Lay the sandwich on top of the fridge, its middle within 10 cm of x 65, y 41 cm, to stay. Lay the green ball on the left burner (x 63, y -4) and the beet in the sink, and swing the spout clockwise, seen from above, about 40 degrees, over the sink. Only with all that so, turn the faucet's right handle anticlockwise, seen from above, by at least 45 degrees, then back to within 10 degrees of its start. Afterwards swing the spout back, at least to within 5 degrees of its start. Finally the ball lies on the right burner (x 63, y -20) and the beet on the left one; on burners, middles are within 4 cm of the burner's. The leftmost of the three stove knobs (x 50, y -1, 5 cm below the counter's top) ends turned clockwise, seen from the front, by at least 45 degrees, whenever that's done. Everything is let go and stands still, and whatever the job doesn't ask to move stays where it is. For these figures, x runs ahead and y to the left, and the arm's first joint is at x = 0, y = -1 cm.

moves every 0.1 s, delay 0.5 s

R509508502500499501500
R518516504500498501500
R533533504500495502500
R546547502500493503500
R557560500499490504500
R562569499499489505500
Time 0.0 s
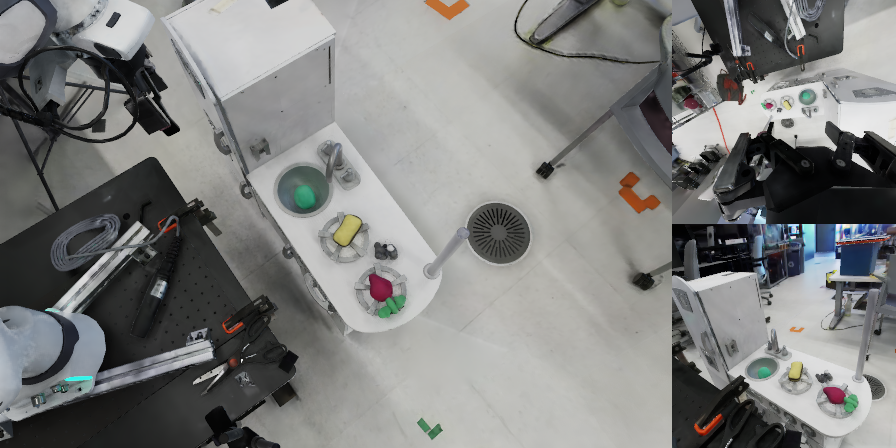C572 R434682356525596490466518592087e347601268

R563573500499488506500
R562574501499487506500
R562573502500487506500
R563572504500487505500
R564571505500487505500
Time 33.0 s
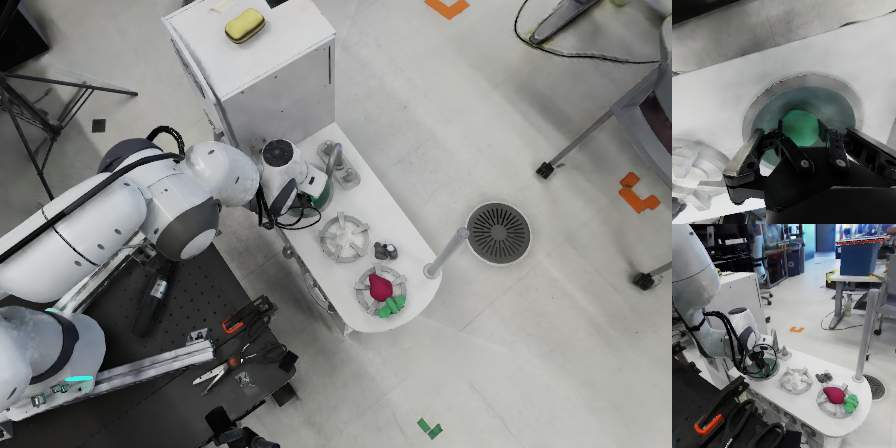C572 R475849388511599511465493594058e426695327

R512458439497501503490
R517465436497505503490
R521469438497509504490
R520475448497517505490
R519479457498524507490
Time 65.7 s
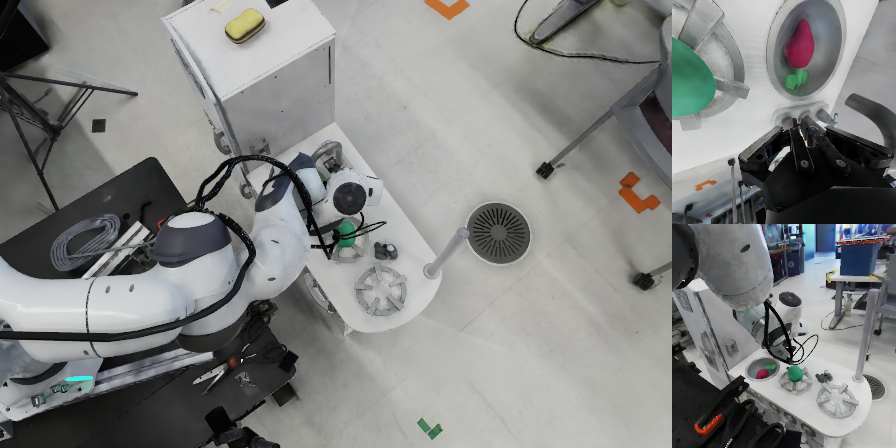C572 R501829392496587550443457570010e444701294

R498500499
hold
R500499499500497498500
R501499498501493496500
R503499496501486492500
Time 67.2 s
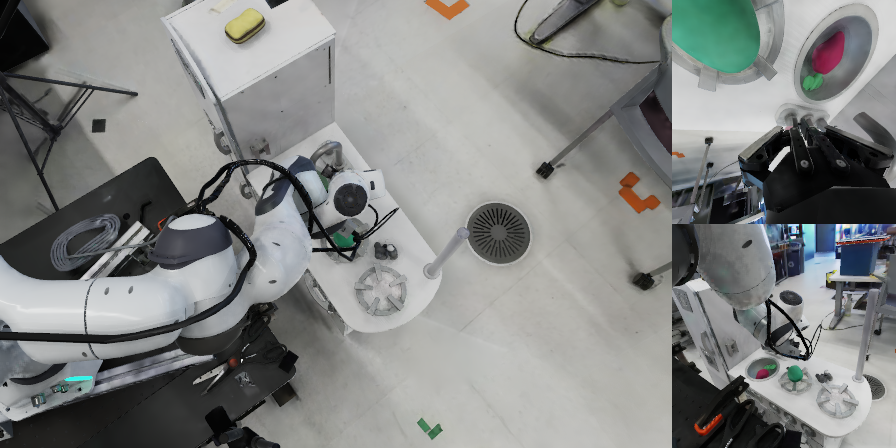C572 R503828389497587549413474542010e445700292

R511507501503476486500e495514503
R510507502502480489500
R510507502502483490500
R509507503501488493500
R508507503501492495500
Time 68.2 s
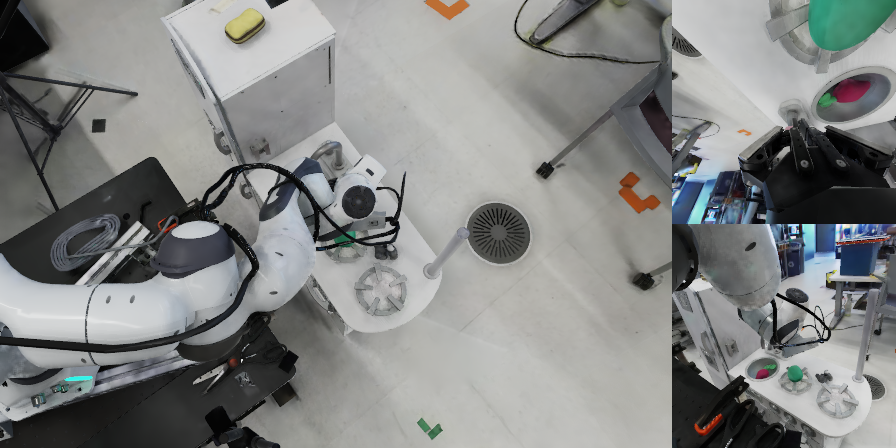C572 R505827388496587549401502488010e445701290

R507505500
R506503501
R505500501
R504497501
R503496501
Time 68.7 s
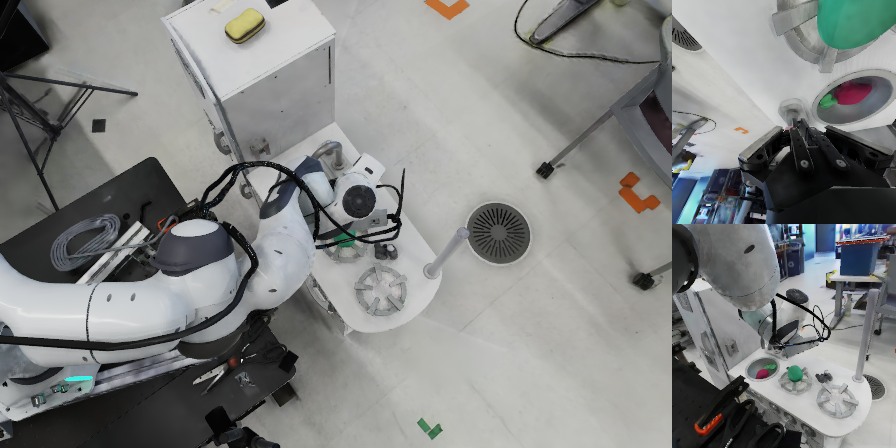C572 R505828389496587549401504485011e444702291

R501496500
R500497500
R499498499
R499498499
R499499498
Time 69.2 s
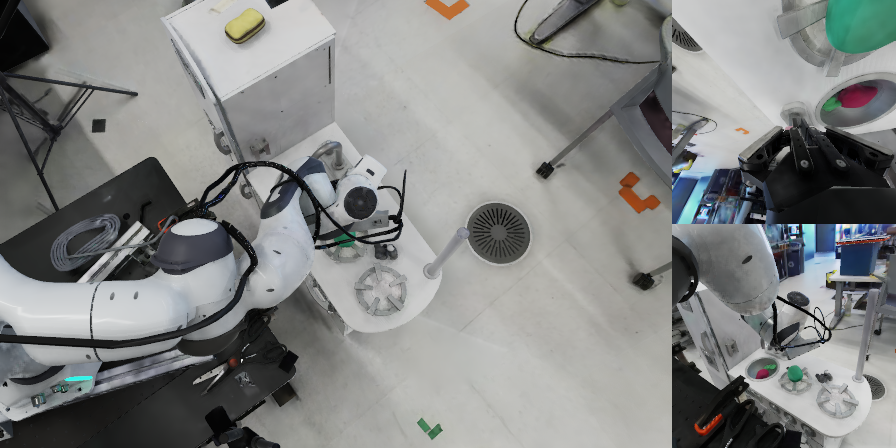C572 R506829389496587549401504485011e443704292

R499499498
R499499498
R499499498
R498499499
R498499499
R498499499
R498499499
R498499500
R498498500
R499498500
hold
R499499500500504503500
R498500500500508505500
R496500500499516509500
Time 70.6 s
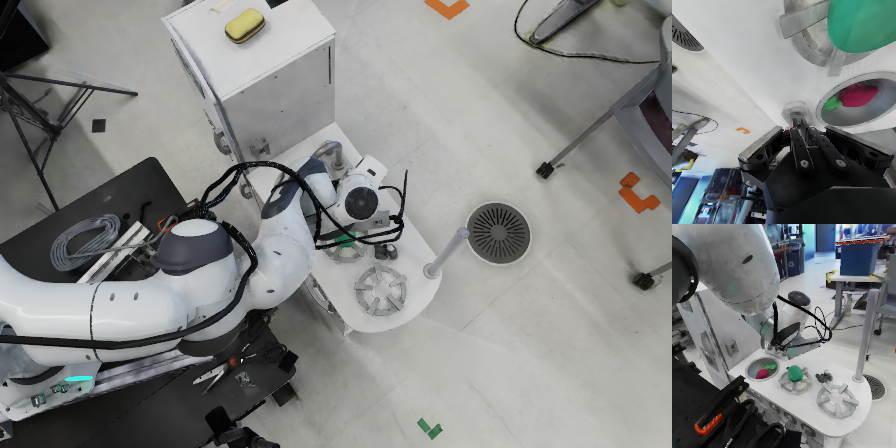C572 R506829389496587550401504485011e444704292

R495500500498522513500
R494501499498527515500
R495501499497529515500e500484514
R495502499496530515500e499484517
R495502501495530515500
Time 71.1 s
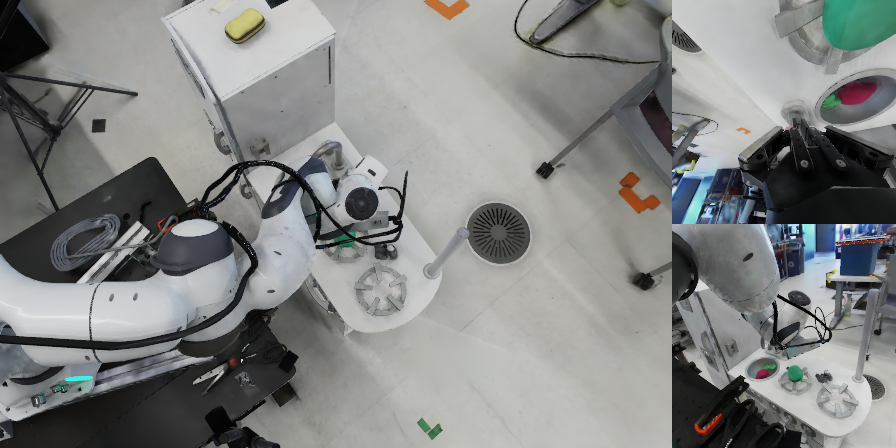C572 R506828389495586550400500491011e444703292

R496501502495530515500
R496501502496531515500
R496501502496531515500
R496502502496531515500
R496502503496529515500
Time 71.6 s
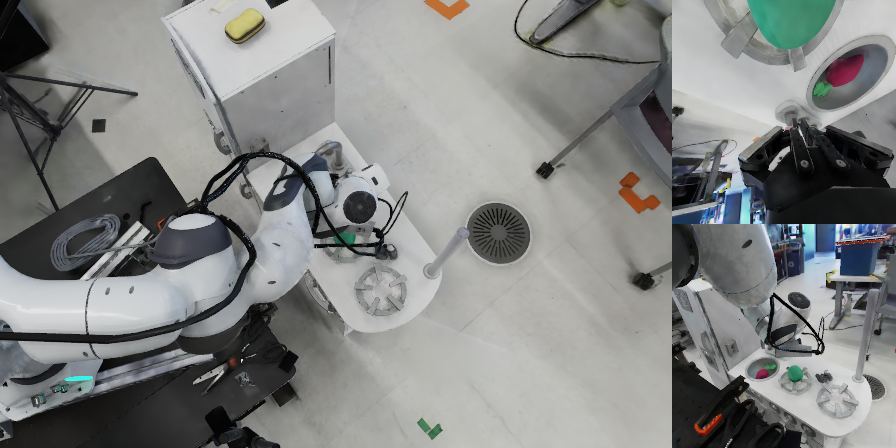C572 R503828390494585552405478524011e444700294

R497502504496527514500
R498502504496523511500e495491520
R499502503496520509500e494492519
R501501502496515506500
R501501502496511503500
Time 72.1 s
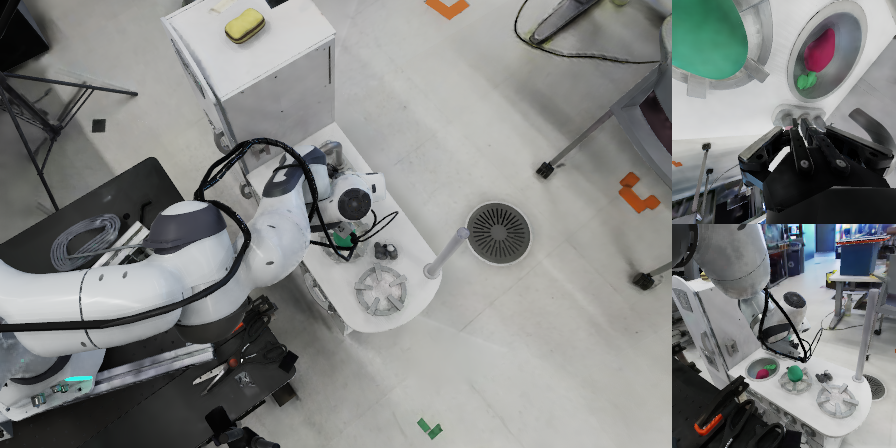C572 R501828391494585552427461556011e444697297

R502501501497508501500
R502502500497505500500
R502502500498504499500
R503502500498503499500
R503502500498503499500
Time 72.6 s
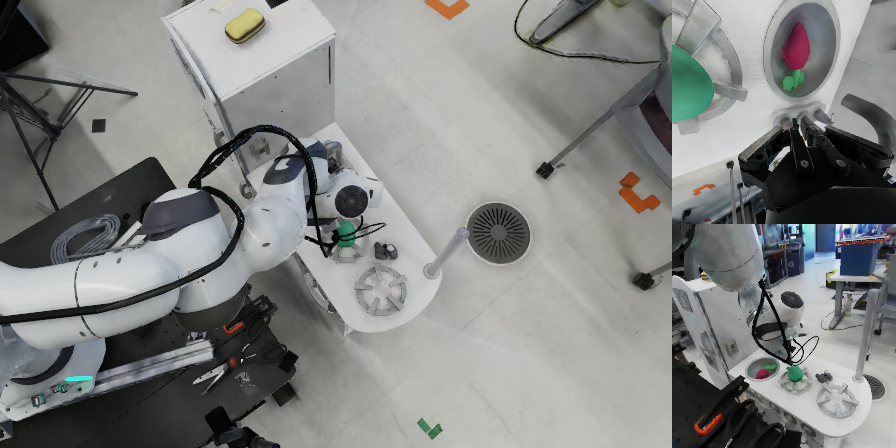C572 R500828392493585552446453570011e443695301

R502502500498503499500
R502502500498502499530
R501501501498501499530
R501501501499500499527
R501500500500500500518
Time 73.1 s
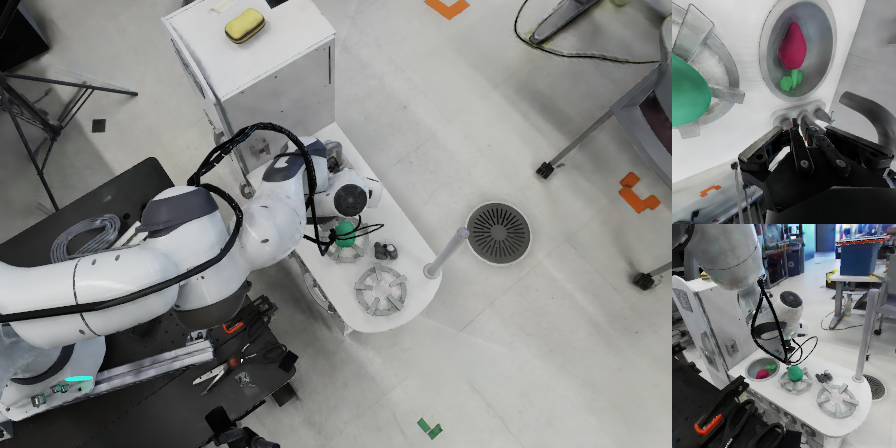C572 R500828392494586551449453572011e443695302

R501500500500500500508
hold
hold
hold
hold
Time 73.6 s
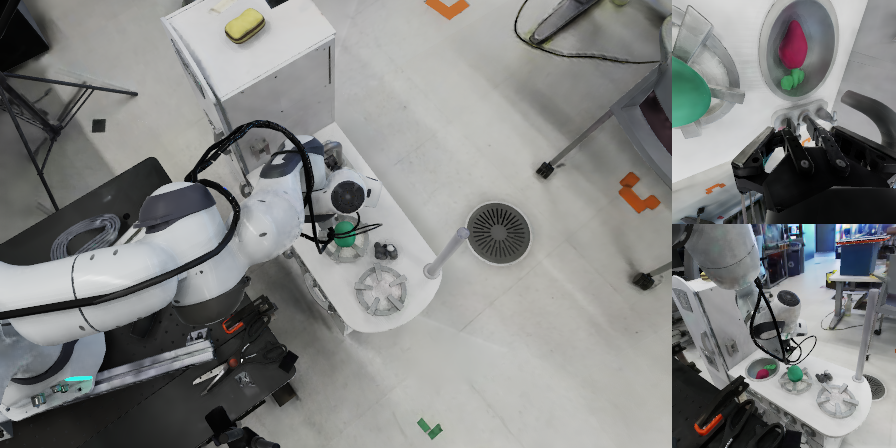C572 R500828392496587550449455574040e442694303

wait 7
R499492494
R497484487
R494476481
R490470478498500500500
R479468476496499500500
R469467476493498500500
R458467473489498500505
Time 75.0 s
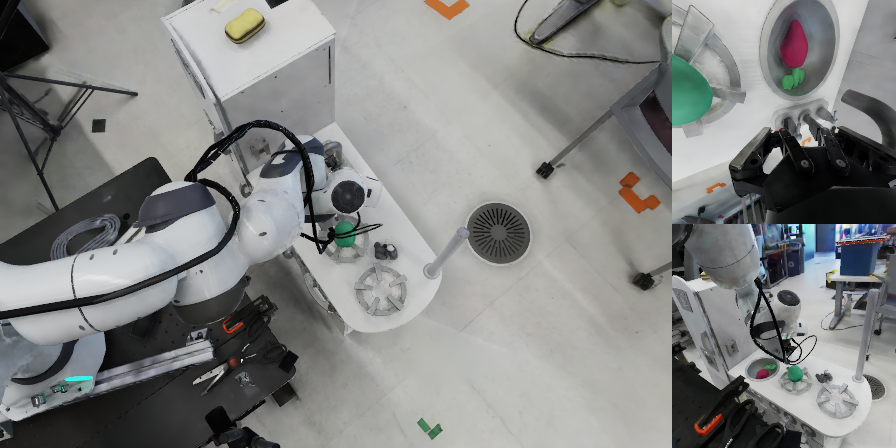C572 R501827391496587549450456574040e443691302

R453466469487499500505
R453468474486499499506
R454469480486499499500
R457473492486499498500
R460477501487499498500
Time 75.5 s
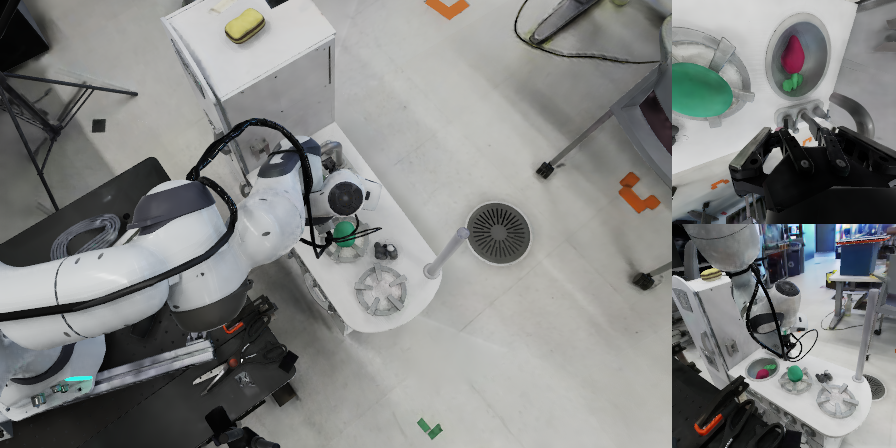C572 R497819385496589546449458575040e444680301

R464482512488499498500
R467486519489499498500
R476492520490499499500
R485496518491499500500
R499502516494500500500
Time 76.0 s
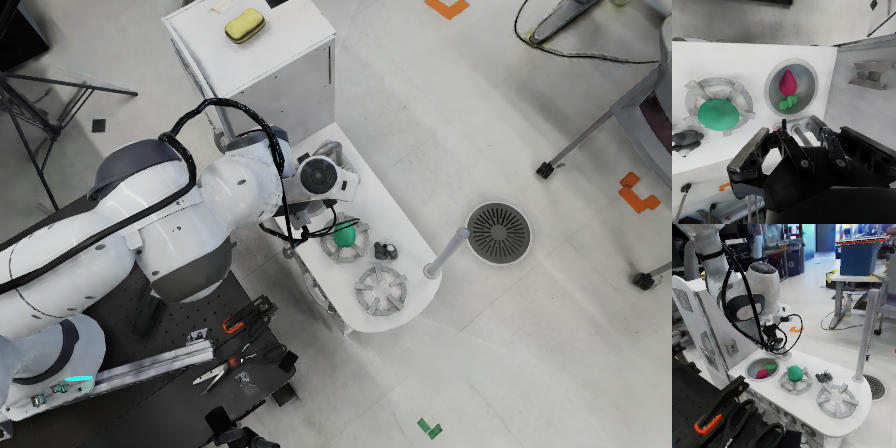C572 R483811382496595532448471580046e438663309

R511506516496500500500
R519511516
R524517517
R520520514
R514521512
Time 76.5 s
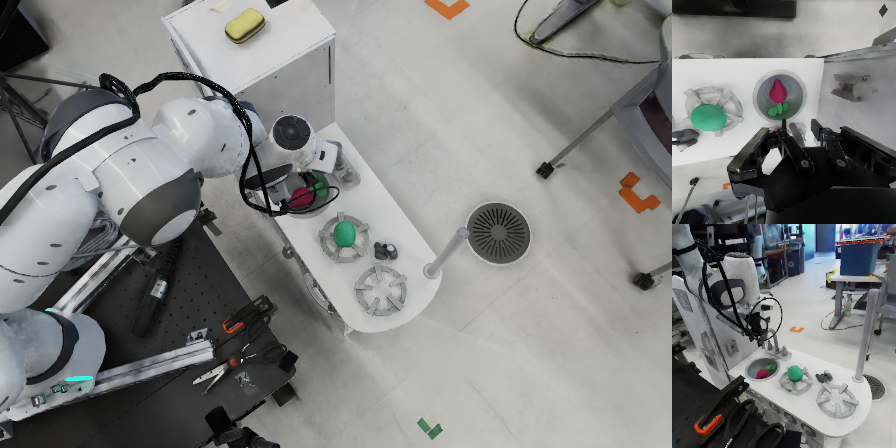C572 R474807390498598521447481583046e428657322

R507519509
R502515507
R500512505
R499510504
R499509503
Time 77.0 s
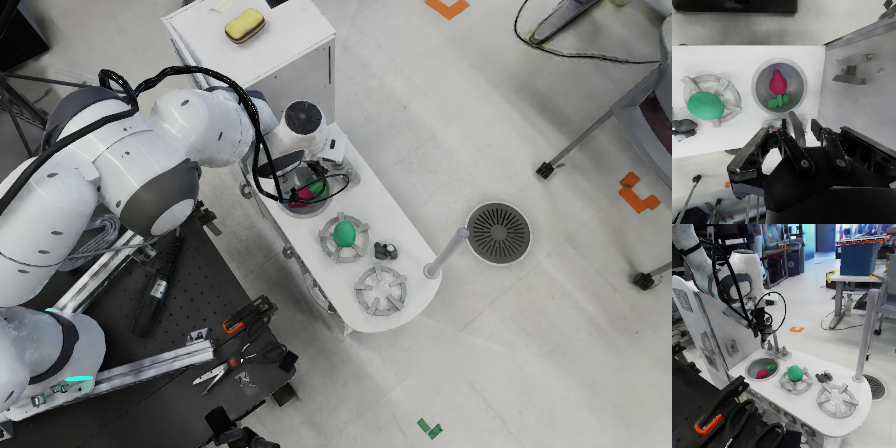C572 R482808394498598519448482584046e427661325

R499509502
R499508502
R500506501
R500504501
hold
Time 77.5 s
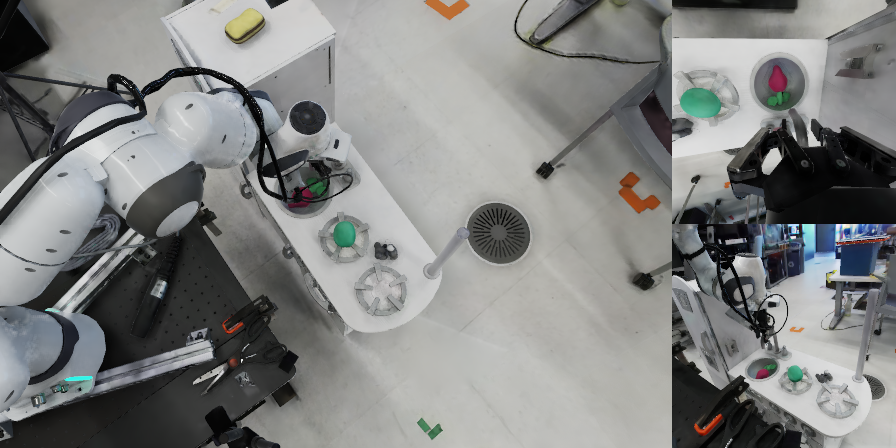C572 R482810395498598520448482584046e428664326

hold
hold
R500498499
R500498499
R499499499
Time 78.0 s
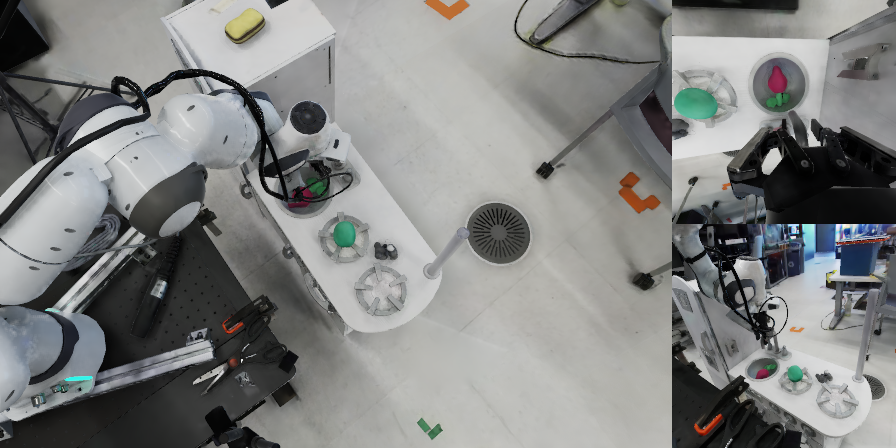C572 R482812396497598519447483583046e428666327

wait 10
R502499496500496500494
R504499492500492499494
R509498488501484498488
R513498484501478497493
R515498483502474496494
R516498484503473496500
R515498488503474496500
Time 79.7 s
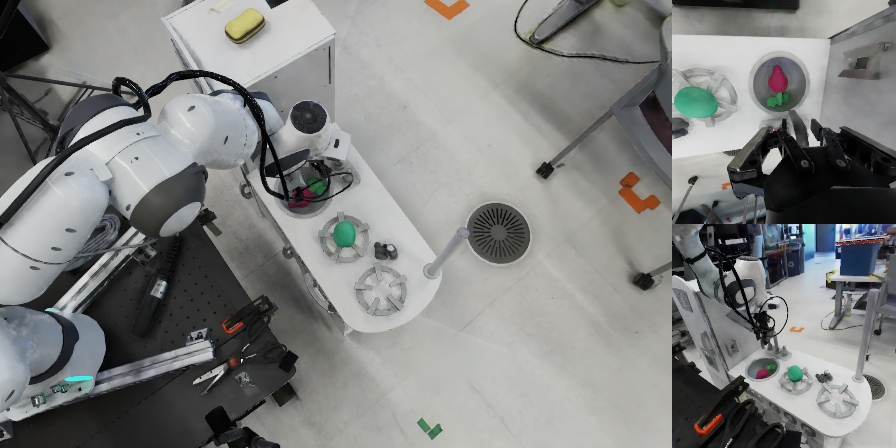C572 R482812395498598518446483582040e428666326

R514498491503475497500
R512499495502478497500
R511499498503480498500
R510500502503485498500
R509500504503489499500
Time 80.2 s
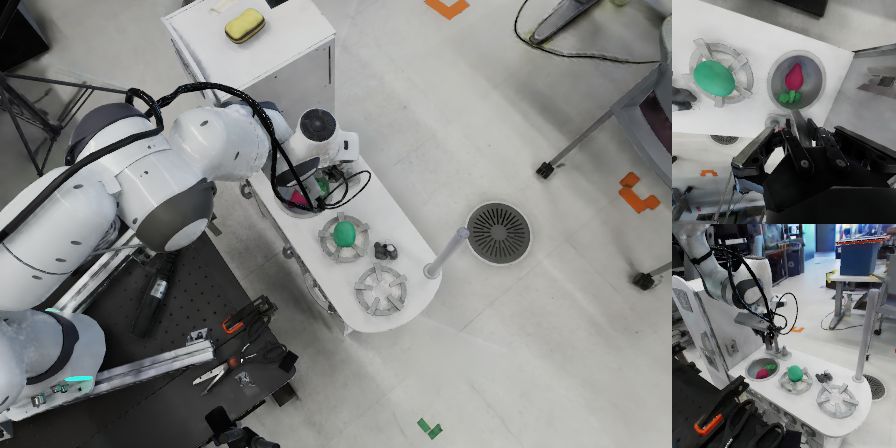C572 R489812389498598517424487564033e432666322

R507501505503493499500
R505502506503495500500
R504502507502496500500
R504502507502497500500
R504502507503497500500
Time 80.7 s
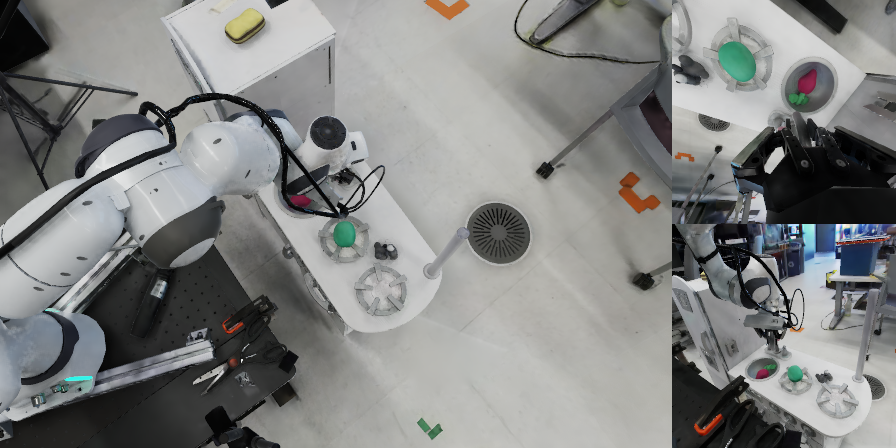C572 R492811385498599517412490546033e435666317

R504503507503498500500
R503503506
R503504504
R502503503
R501502502
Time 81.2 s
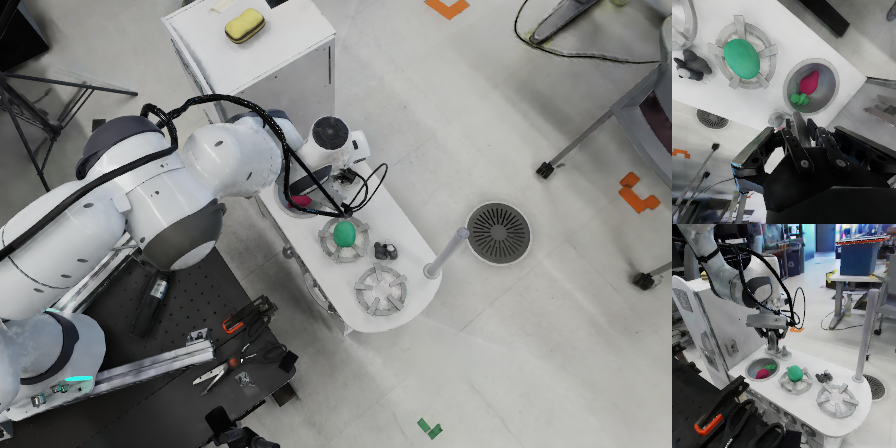C572 R493811385497599517411490544033e435666317

hold
hold
hold
R496495490500500500507
R493491480500500500507
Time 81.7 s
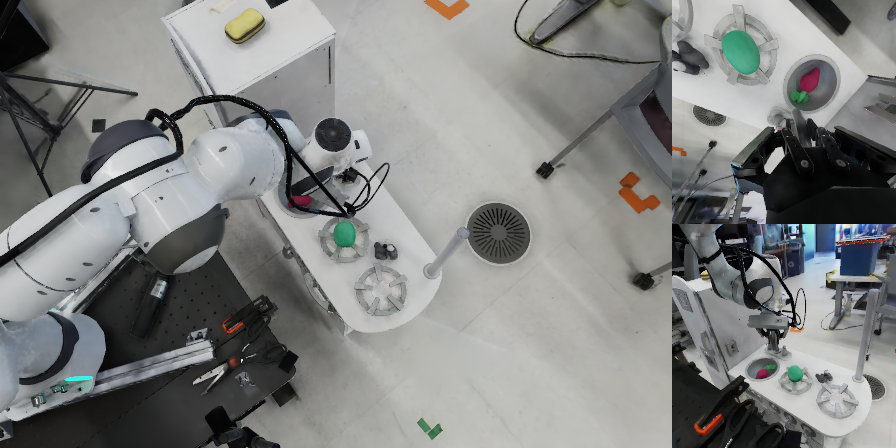C572 R493812387497598519410489542033e436668316

R491487469500500500515
R490483461500500500511
R494483457497503500516
R499485457495505500510
R506491455492509500519
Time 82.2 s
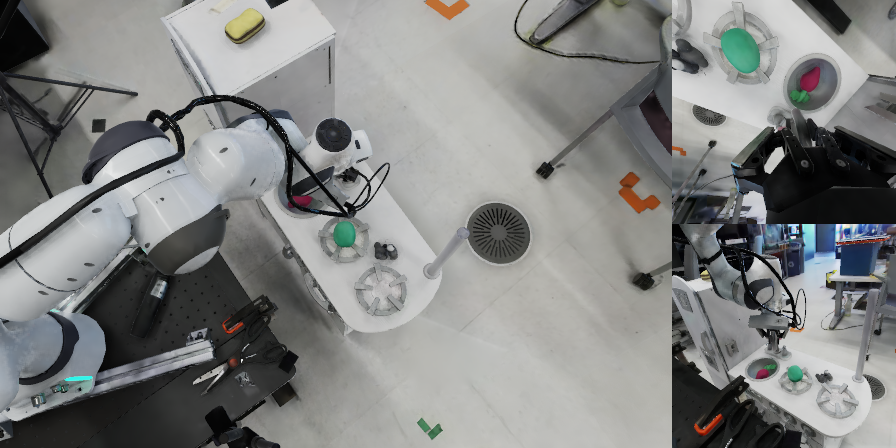C572 R494812386497598519410489542037e437668315

R511498451490513499511
R514504447488515500521
R515506446487517500512
R513505453488515500517
R511504461489514500508
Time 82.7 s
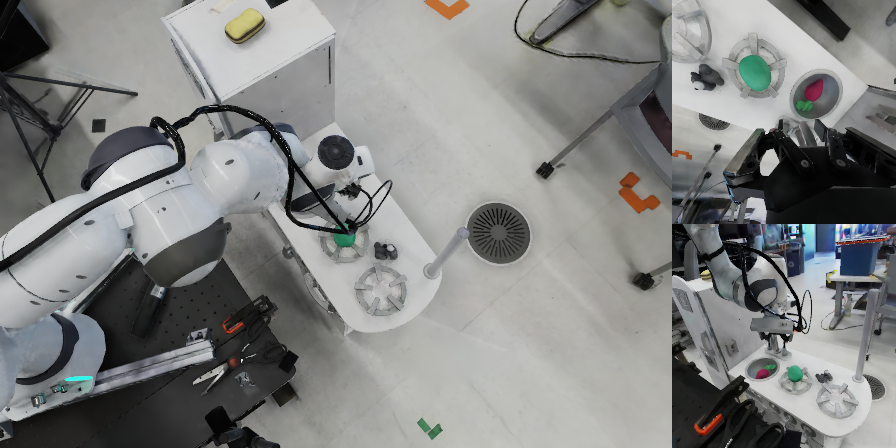C572 R495811374497598517411489545057e438664311

R507502473492511500508
R505501481494509499500
R503500489496506499500
R501500493497505499500
R500499495497504500500
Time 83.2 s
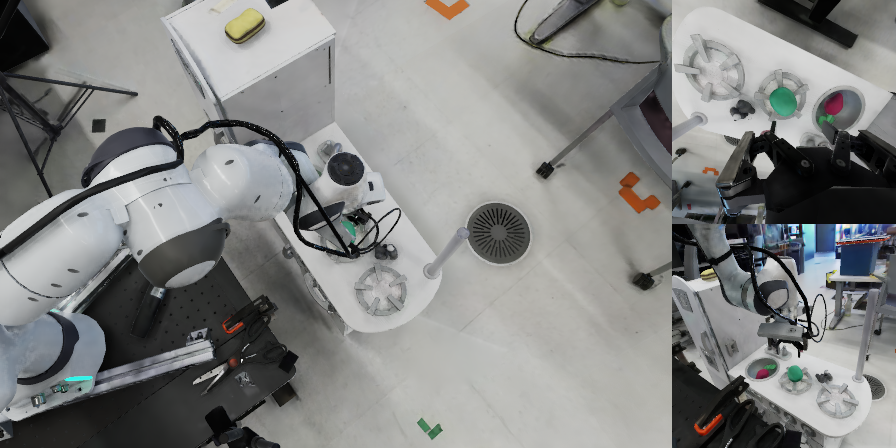C572 R502814356499600505419496559086e438663311

R500499496497504500500
R501498496498503500500
R501498496498503499500
R501498497498503499500
R500498498
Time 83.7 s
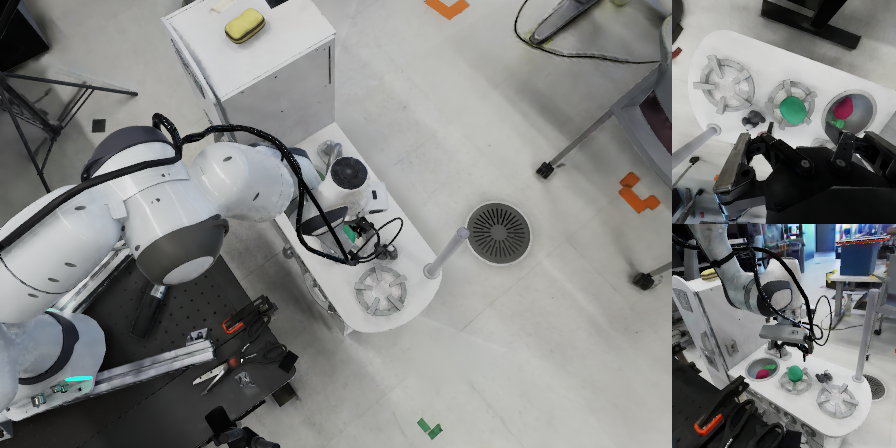C572 R503815353499600502422498563087e438663312

hold
hold
R500499498
R500499498
hold
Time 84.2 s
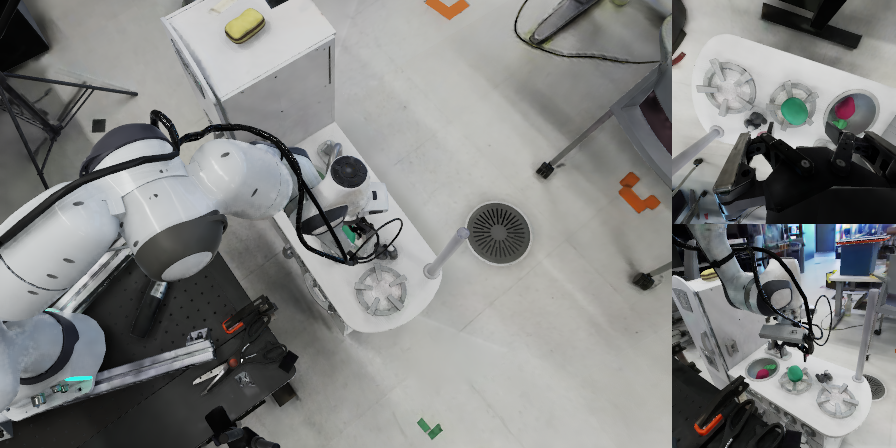C572 R503815352500600500424500565087e437663313

hold
hold
hold
hold
hold
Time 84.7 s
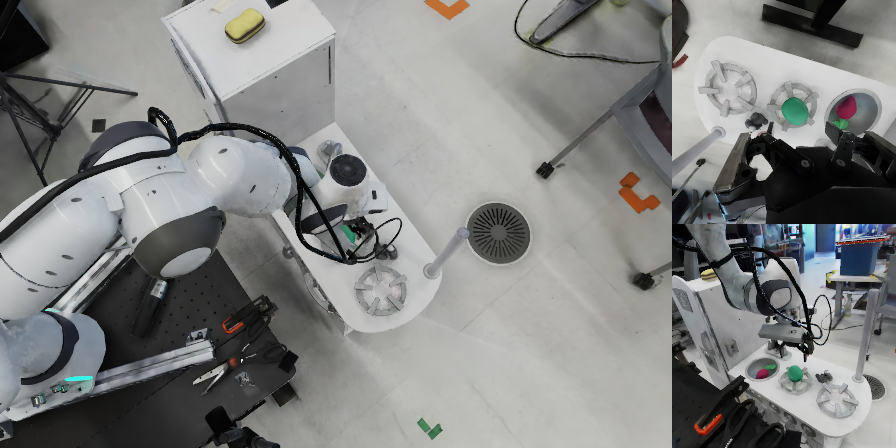C572 R503815352500600499424501565087e437664314

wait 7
R501510503
R503521504
R503536504
R504550505
R505554504
R506552504
R507543504
R507534504502500498500
R508523505502500497500
R509516506502499497500
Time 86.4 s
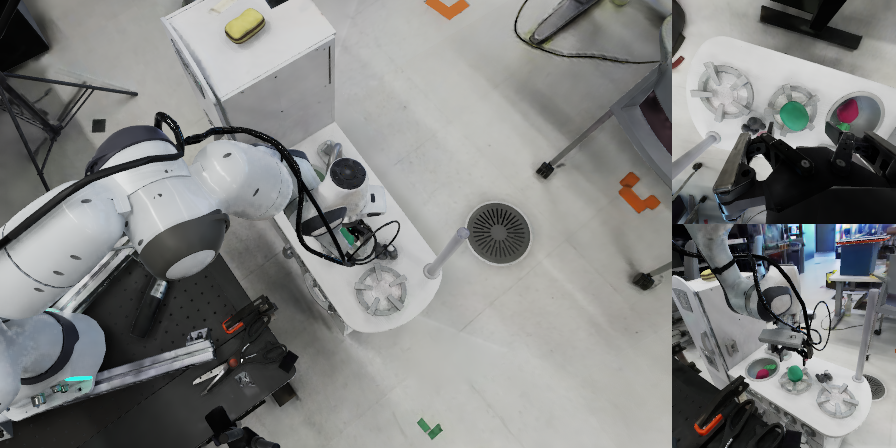C572 R501823351498600499424499565087e437669314

R510511506502499497500
R509509506502499497500
R508509505502499497460
R507510504501499497460
R506510503501499498460
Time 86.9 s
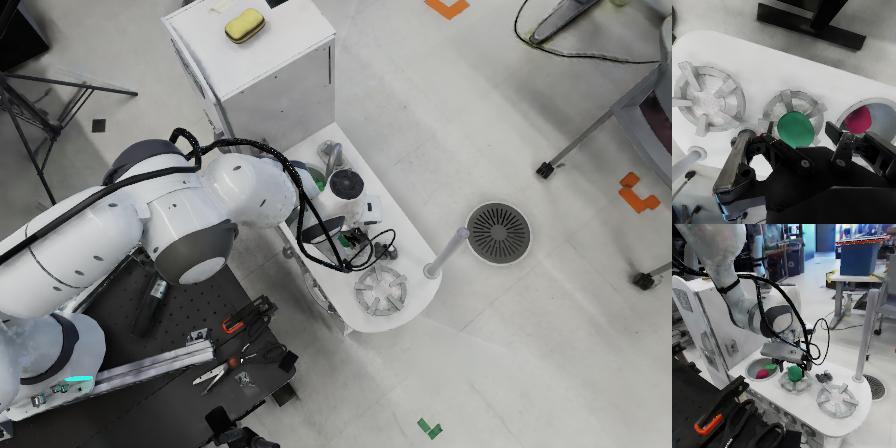C572 R500832351497600498425499566087e438678314

R504508502501499498460
R503505501500499499460
R502502501500499500460
R501500500500500500460
R500499500500500500460
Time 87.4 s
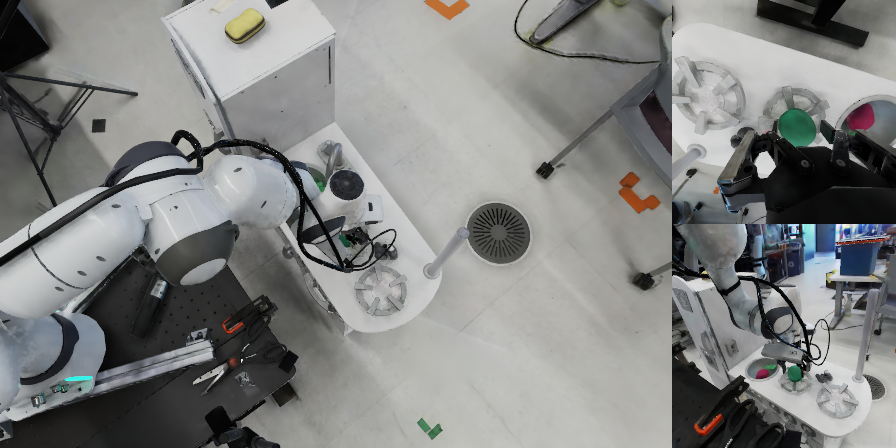C572 R501833352499600500425499566064e438679314

hold
hold
hold
hold
hold
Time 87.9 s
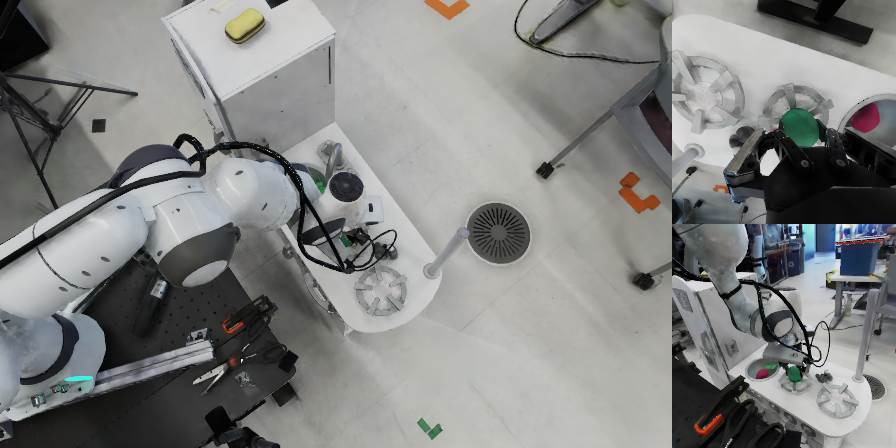C572 R502834352500600500424500565056e438680314

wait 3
R497488498500503500490
R494477495500506500490
R496468491500510500490
R497461487500513500490
R501463479499514501490
R504468472499515502490
R512477458498517502490
R518485447498519502490
R525490435498522503490
R530492430498524503490
R531493435498523503490
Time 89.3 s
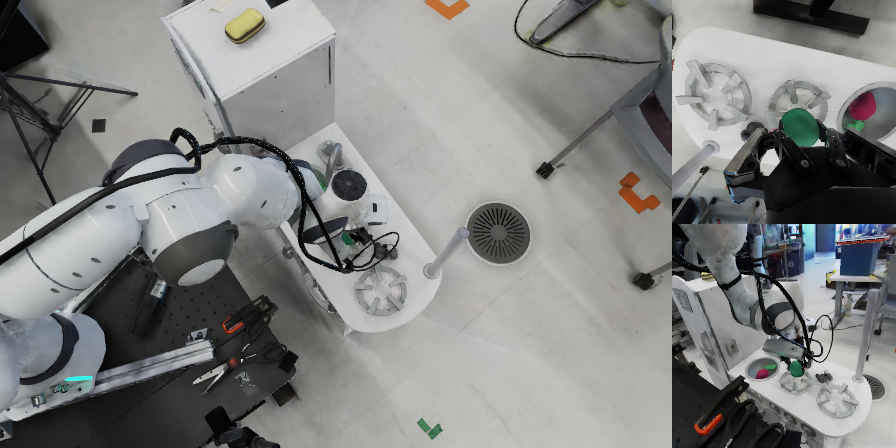C572 R506826350501600502432500573055e439675312

R531494444499520503490
R525500461499517502490
R520506473499515502490
R513516487499510502490
R508523495499507502490
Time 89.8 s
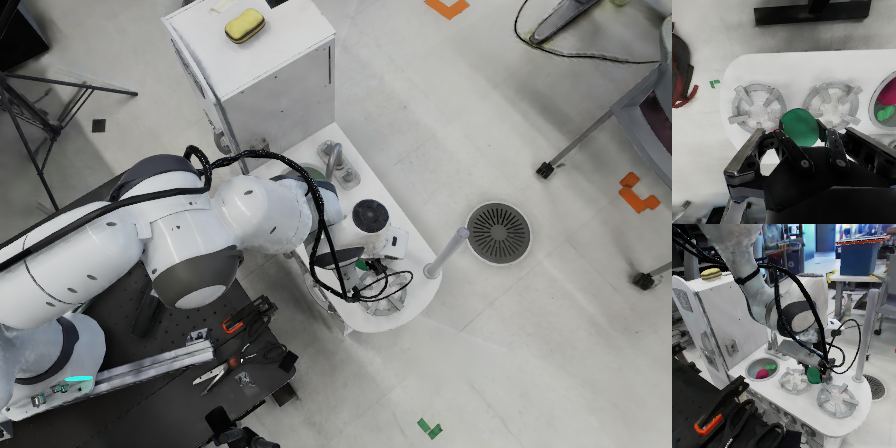C572 R518824328501600501451500587055e443674304

R505526500499504501490
R503527501499504501490
R500524499499503501490
R498520497499503501490
R498512497499503501490
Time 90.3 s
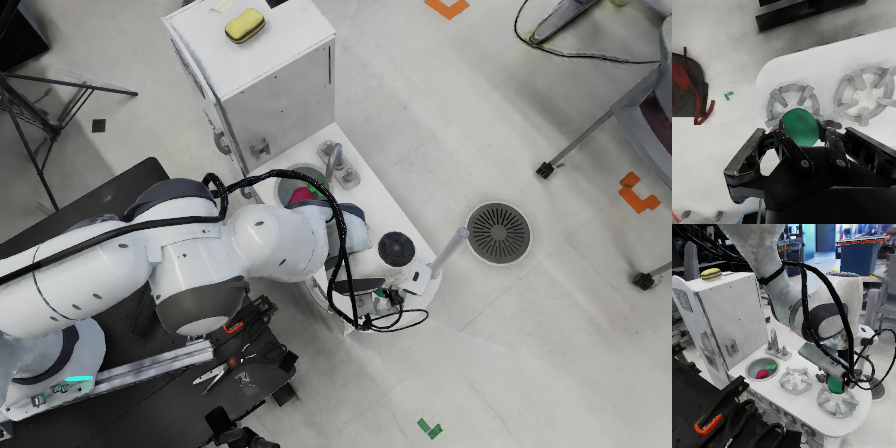C572 R526825317500600501464499593055e446678298

R500506497499503501490
R501501498499503501532
R501500498499503501532
R500499498499503501532
R499500498499503501524
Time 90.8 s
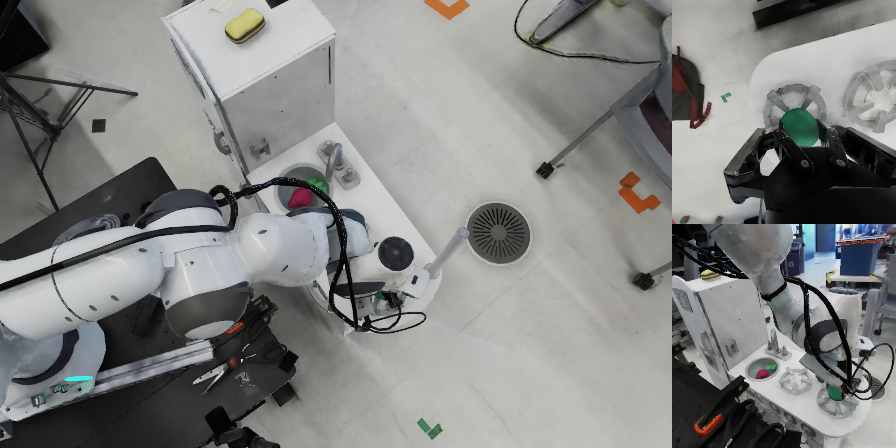C572 R526833317500600501464499593055e446686298

R498500498499502501514
R498500498499501501505
hold
hold
hold
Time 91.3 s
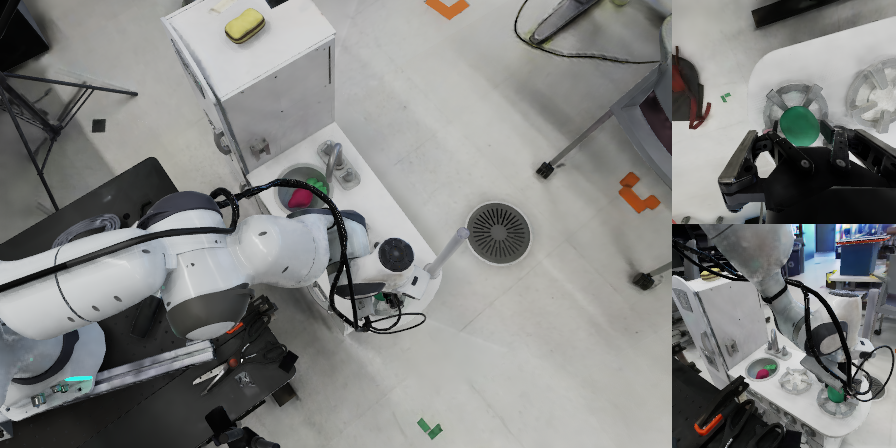C572 R527834317500600501466499594082e445687298

hold
hold
hold
hold
hold
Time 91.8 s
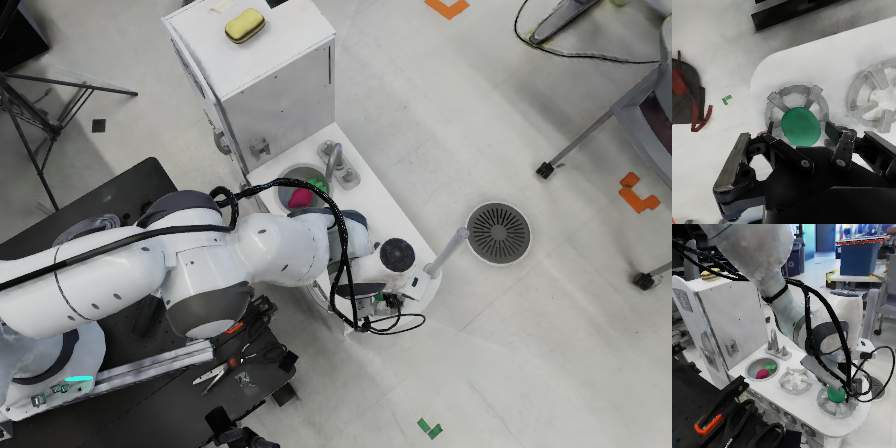C572 R526834317500600500467500594086e445687298

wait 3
R497489499
R495479497
R493468499
R491458501
R486457507500499500500
R480461513501497500500
R471470521501495499500
R465479527502493498500
R453486538503491497496
